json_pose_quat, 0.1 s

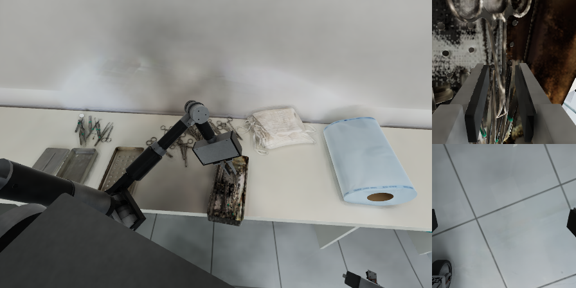R 466 -430 -210, 34 1 -94, 0 -100 -1, 82. L 551 150 52, -2 -52 -85, 32 -81 49, 16. Base. Head 25 50. Camera 139 34 723, 58 26 -77, 43 -90 2
{"right": {"position": [0.466, -0.430, -0.210], "rotation": [0.003, -0.985, 0.002, -0.174], "gripper": 0.082}, "left": {"position": [0.551, 0.150, 0.052], "rotation": [0.264, 0.951, 0.154, -0.053], "gripper": 0.016}, "base": [0.000, 0.000, 0.000], "head": [0.435, 0.870]}

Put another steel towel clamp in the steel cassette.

{"left": {"position": [0.552, 0.157, 0.078], "rotation": [0.260, 0.952, 0.156, -0.049], "gripper": 0.045}}
